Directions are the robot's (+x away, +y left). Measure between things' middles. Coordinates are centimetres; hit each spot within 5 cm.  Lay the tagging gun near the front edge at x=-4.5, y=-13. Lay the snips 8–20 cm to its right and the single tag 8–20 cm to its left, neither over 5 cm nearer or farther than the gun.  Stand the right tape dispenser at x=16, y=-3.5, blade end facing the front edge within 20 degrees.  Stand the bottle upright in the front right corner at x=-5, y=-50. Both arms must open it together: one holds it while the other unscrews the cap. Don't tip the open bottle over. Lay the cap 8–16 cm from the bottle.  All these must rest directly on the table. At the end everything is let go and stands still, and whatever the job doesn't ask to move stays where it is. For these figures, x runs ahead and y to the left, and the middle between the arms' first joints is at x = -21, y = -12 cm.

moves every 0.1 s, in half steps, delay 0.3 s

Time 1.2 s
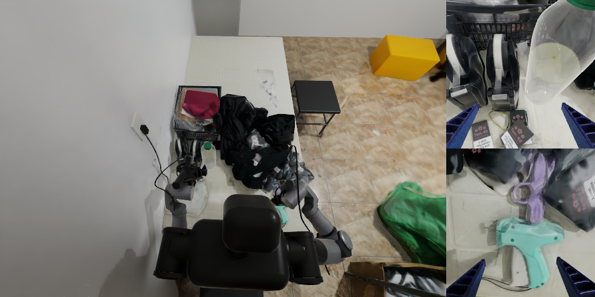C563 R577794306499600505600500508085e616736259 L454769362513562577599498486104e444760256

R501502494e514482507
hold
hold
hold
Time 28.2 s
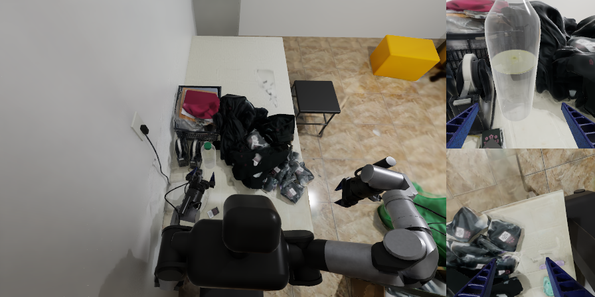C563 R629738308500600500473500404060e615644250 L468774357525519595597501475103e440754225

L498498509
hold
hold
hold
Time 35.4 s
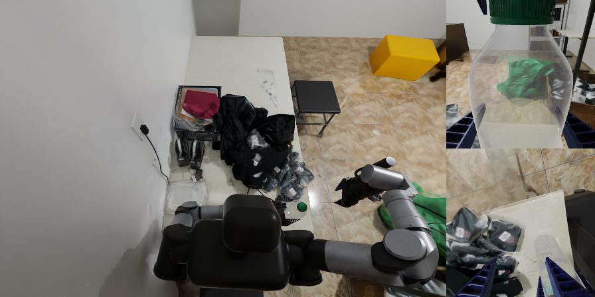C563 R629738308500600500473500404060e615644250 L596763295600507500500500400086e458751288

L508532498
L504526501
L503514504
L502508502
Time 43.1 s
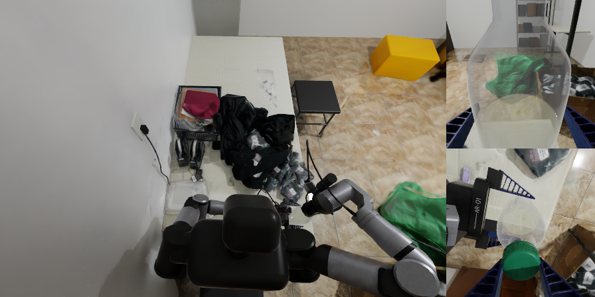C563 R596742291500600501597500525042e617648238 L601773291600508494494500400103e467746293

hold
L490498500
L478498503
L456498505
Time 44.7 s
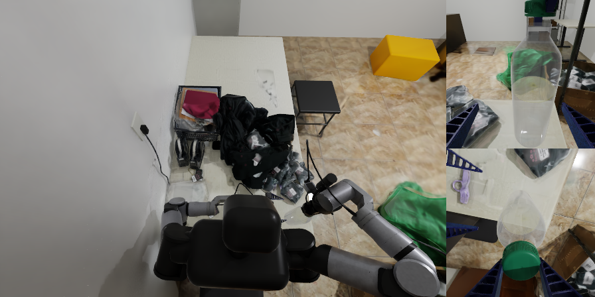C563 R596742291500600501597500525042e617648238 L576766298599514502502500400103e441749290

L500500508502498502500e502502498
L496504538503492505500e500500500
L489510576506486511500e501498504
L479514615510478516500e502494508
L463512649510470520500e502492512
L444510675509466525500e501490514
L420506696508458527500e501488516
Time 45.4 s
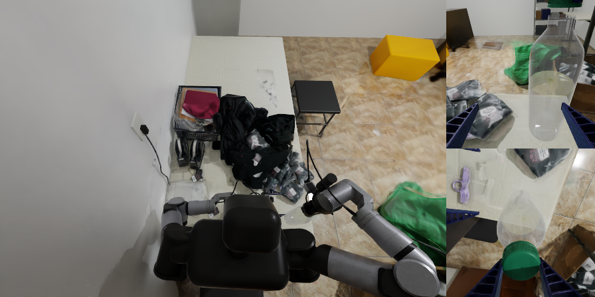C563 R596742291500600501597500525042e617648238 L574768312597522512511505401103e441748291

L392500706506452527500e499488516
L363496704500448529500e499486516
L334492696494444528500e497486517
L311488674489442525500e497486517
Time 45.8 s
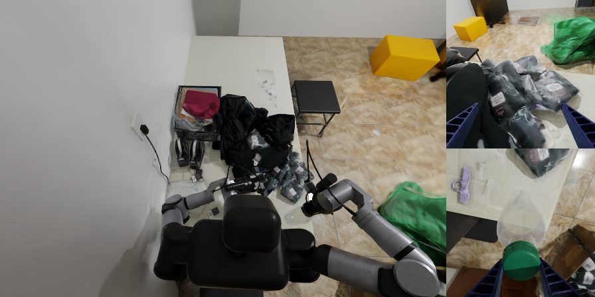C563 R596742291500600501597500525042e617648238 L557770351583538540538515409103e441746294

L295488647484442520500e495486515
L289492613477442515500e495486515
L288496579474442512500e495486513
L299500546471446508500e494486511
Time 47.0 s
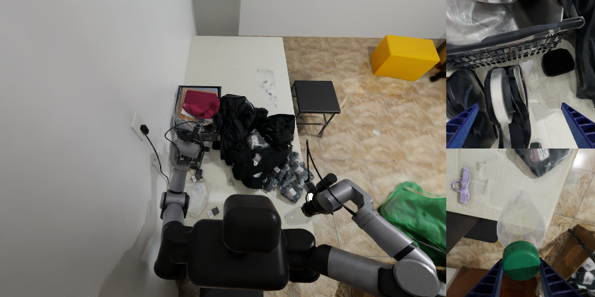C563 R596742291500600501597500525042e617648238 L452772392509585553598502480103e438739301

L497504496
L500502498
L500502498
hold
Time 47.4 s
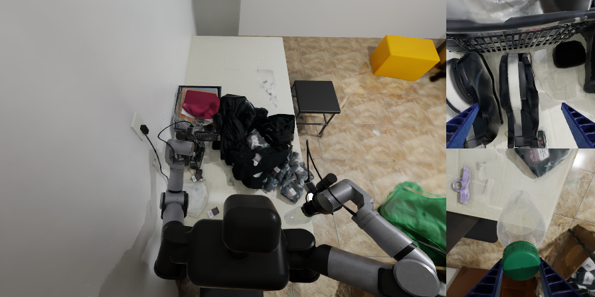C563 R596742291500600501597500525042e618649239 L449772391508586550599500484103e437738301

R486498519
R474498540
R456496574
R440494596
R434504597
R439516590e492638649
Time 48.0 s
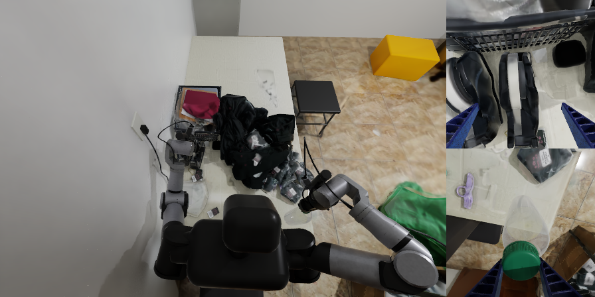C563 R591742298501600500597499524042e622659252 L449772391508586550599500484103e437738301

R451540569
R467560548
R484588520
R491606506e497528507
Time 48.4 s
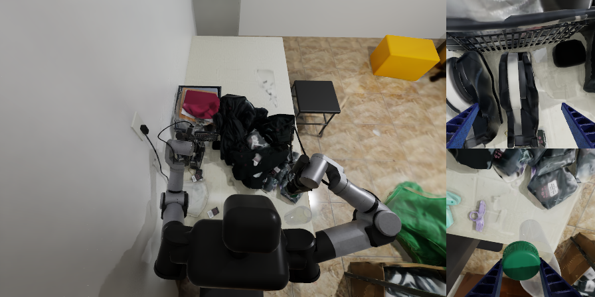C563 R579746316499600501597500525042e627684278 L449772391508586550599500484103e437738301

R498620492e500532498
R504624489
R501626484
R501626485
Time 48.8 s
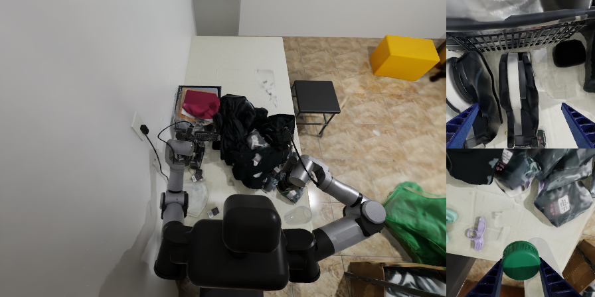C563 R577766320500600502597500525042e625694283 L449772391508586550599500484103e437738301

R501620487
R501614487
R502594489
R502578491
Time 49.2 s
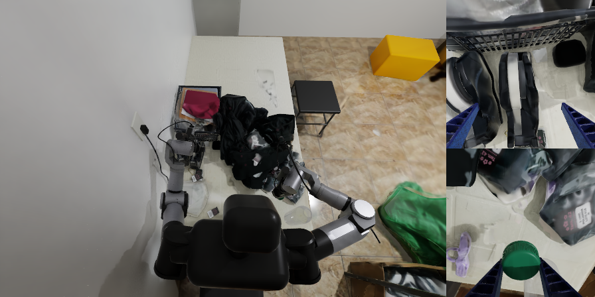C563 R577792319499600502597500525042e624704282 L449772391508586550599500484103e437738301

R501558496e487544495
R501544496e489536494
R500526498
R502516500
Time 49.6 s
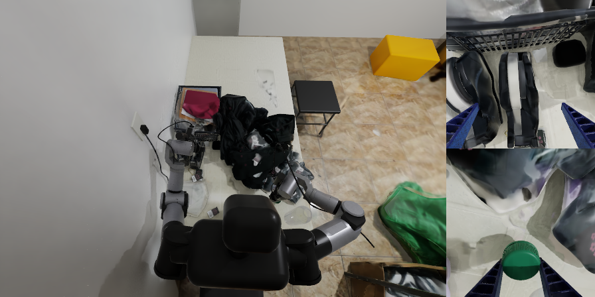C563 R577809317500600501597500525042e621714281 L449772391508586550599500484103e437738301

R500510498
R502506498
R500502500
hold
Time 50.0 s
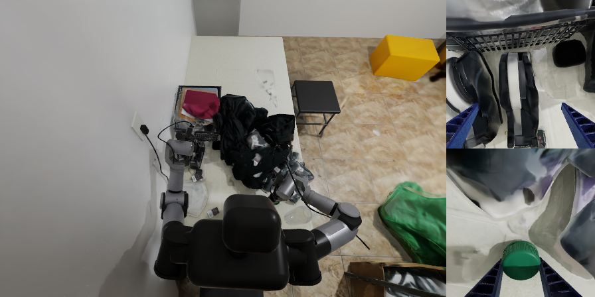C563 R577812317500600501597500525042e620717280 L449772391508586550599500484103e437738301

hold
R500502500500500498518 L501516504500500500484
R500502500500500498518 L502532508500498500484
R500490500500500500512 L502554510498496500491
R502478502 L500568512
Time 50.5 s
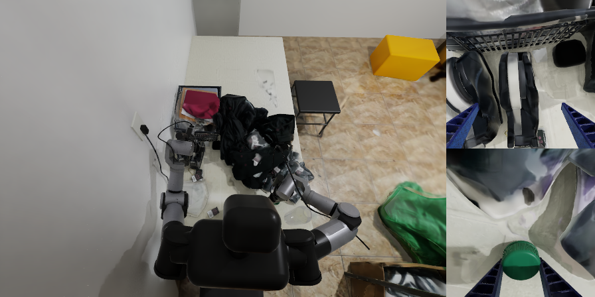C563 R577812317500600500597500525048e620717280 L449773391508586550599500484097e438739301

R501456506 L501572506
R498440509 L500566500
R496430521 L502556498e491508488
R494426528 L500550498e488506490
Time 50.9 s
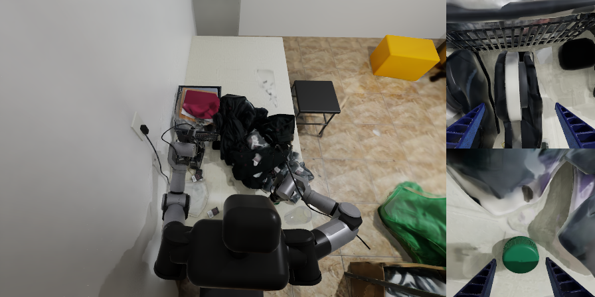C563 R577808317500600500597500525060e621715281 L449785393507586550599500486088e439741299

R492422538 L496534499
R492420540 L498522498
R494430538 L500508500
R496442531 L502504498
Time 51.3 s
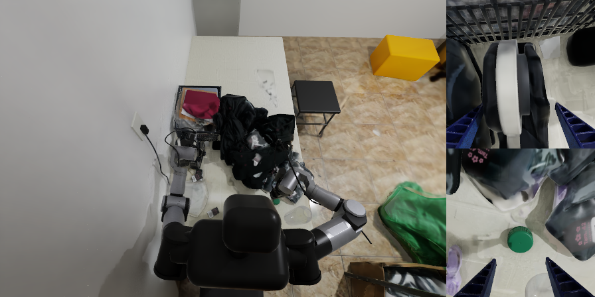C563 R576793321500600499597500525060e622709284 L449795393507587549599500486088e438742297

R496462521 L502500500500500500460
R497476515 L502500500500500500460
R499490504 L502494500500500500460
R498496502 L504486499500500500460
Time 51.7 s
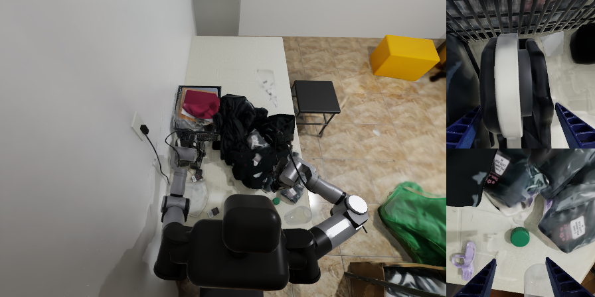C563 R575781328500600500597500525060e620705288 L449796393507587549599500486064e438743297

L506468499500500500460
Re501484504 L511450502502500502460e485490507
Re501482504 L514434509506500501460e486486511
L515430511506502501490
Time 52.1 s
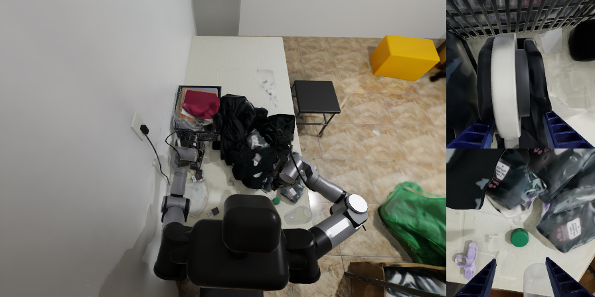C563 R575780328500600501597500525060e620704289 L450796391507588547599500486053e438742297

L510454510
L503474514506500499490
L500484510
L500486510
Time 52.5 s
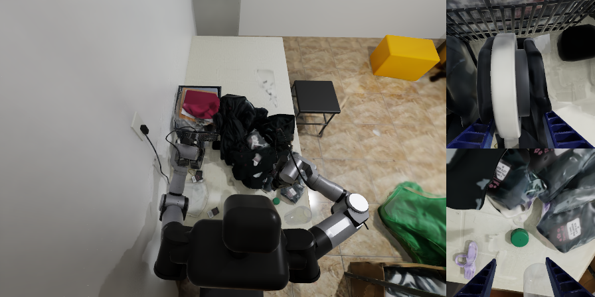C563 R575780329500600501597500525060e620702289 L452786391507588547599500485053e437741298

L500486510
L500488510
L500488508
L501492506
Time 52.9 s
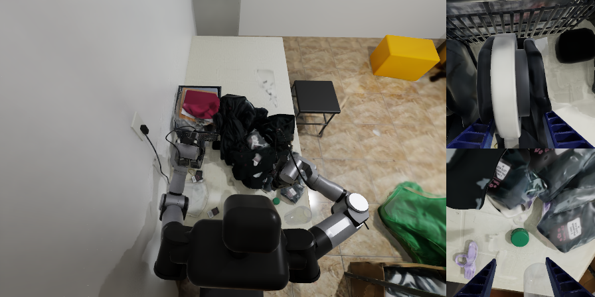C563 R575780328500600500597500525060e620702289 L452786391507588548599500486053e437740298

L501496504
hold
hold
hold
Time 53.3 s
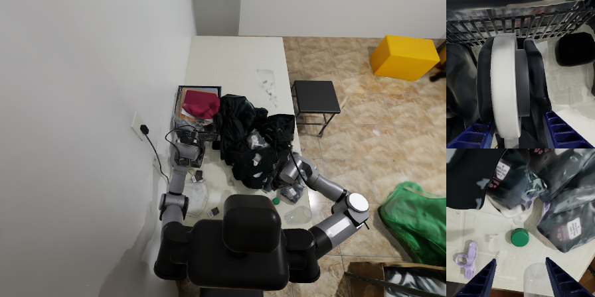C563 R575780328500600500597500525060e620702289 L452785392507587549599500486053e437740299

hold
L514498489
L530494479
L556496456
L569498437500498500490
L569504420500496500490
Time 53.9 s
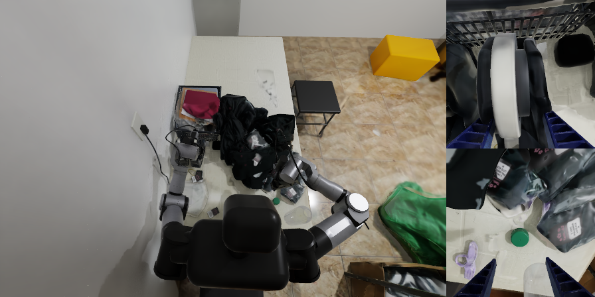C563 R575780328500600500597500525060e620702289 L455784390507587549599500486053e438742297

L565508411500496500490e497532454
L562510405500496500490e488528453
L560512404500498502490
L562512405500496500490
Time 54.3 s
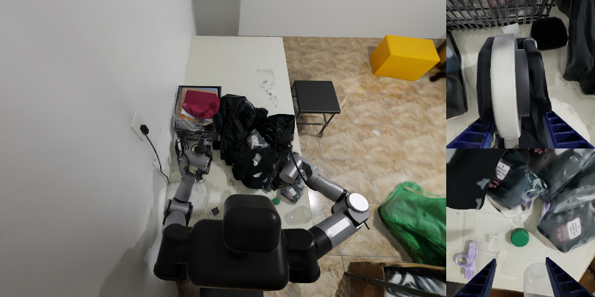C563 R575780328500600500597500525060e620702289 L468784375505587550600499491053e441748290

L564512405498496500490e505518466
L554514417498496500490e493510477
L543518432
L532522448500498500490
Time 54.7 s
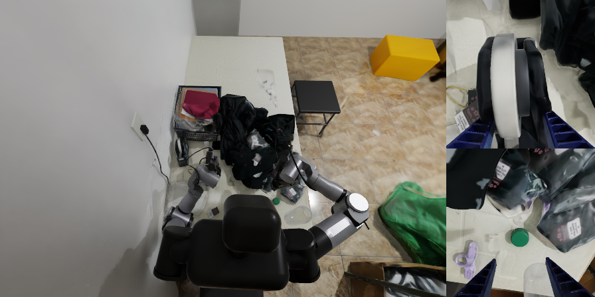C563 R575780328500600500597500525060e620702289 L480786356503587550600500496053e442754281

L528526457
L515530474e482498493
L507532486e474494503
L497528496
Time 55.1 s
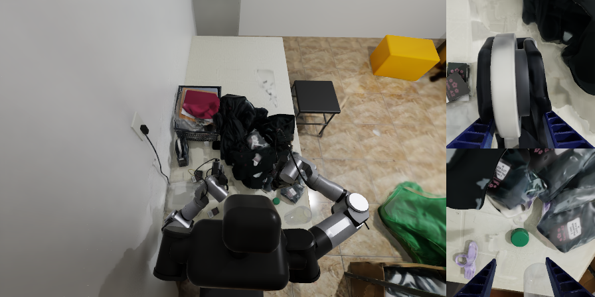C563 R575780328500600500597500525060e620702289 L487790346501586550600500497053e441755277

L502526498
L499522496
L497516495
L497508496e489494508
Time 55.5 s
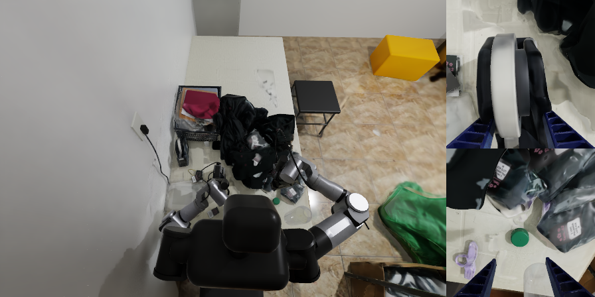C563 R575780328500600500597500525060e620702289 L488795344502586550600499497053e439755276

L497506495e490494510
L499506494
L499506494
L499506494
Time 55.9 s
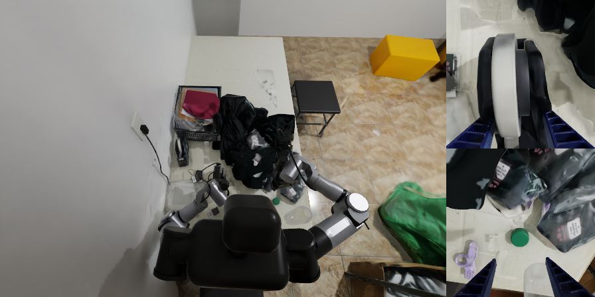C563 R575780328500600500597500525060e620702289 L488796345502586551600499497053e437755276

L499504494
L499504496
L499504496
L499502496
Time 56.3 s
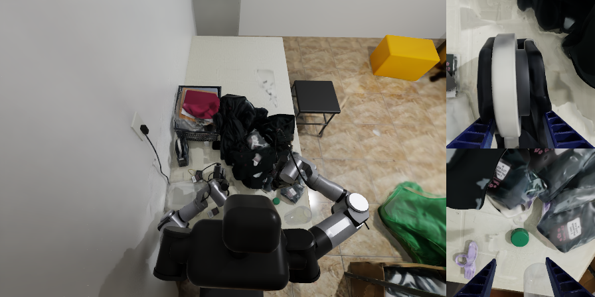C563 R575780328500600500597500525060e620702289 L488796344502586551600500497053e437754277

hold
L500502498498500500535
L500502498498500500535
L500502500500500500529
L500500502500500500509
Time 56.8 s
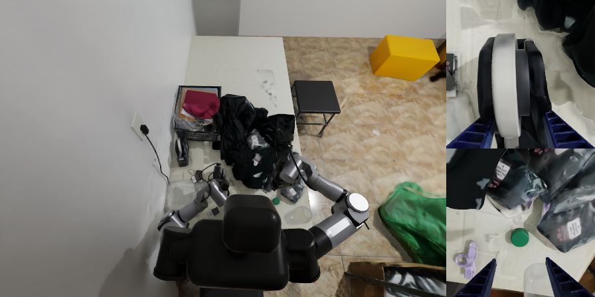C563 R575780328500600500597500525060e620702289 L488797344502587550600500497058e437754277

hold
hold
hold
L500482510510500500500
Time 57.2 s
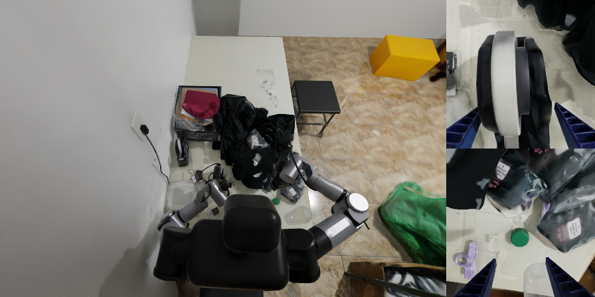C563 R575780328500600500597500525060e620702289 L488797344502587550600500497086e437754277

L500464520518500500500
L500440531528500498500
L500420539538500498500
L501422536536502499500
L502434530531502500500
L501456522522500499500
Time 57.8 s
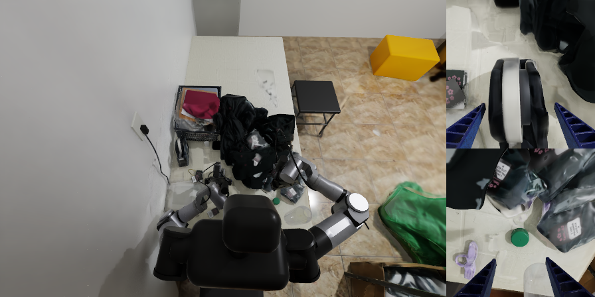C563 R575780328500600500597500525060e620702289 L487784351501574567600500498086e435754277

L502474512514502499500
L499488504
Le506506491
Le509506492
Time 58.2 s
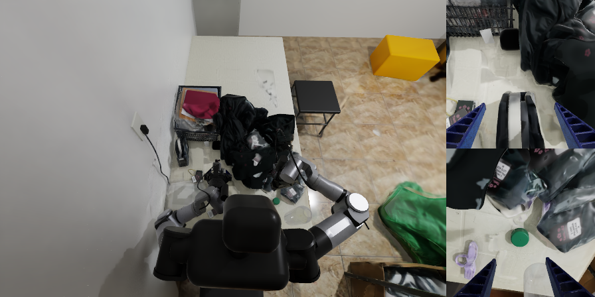C563 R575780328500600500597500525060e620702289 L488774356502562579600500497086e433753276

hold
hold
hold
hold
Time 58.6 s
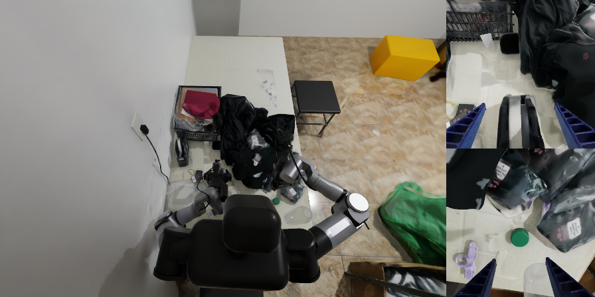C563 R575780328500600500597500525060e620702289 L488774356502561579600500497086e433754276

hold
hold
hold
hold
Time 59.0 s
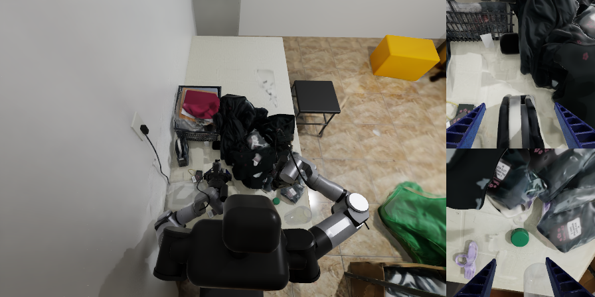C563 R575780328500600500597500525060e620702289 L488774356502561579600500497086e433754276

hold
hold
hold
hold
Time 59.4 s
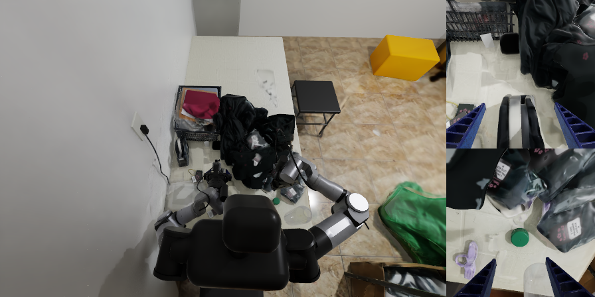C563 R575780328500600500597500525060e620702289 L488774356502561579600500497086e433754275

hold
hold
hold
hold
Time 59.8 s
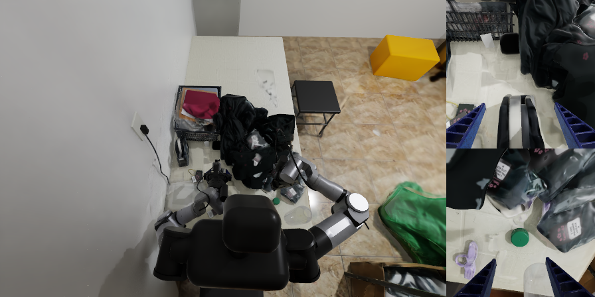C563 R575780328500600500597500525060e620702289 L488774356502561579600500497086e433754275

done
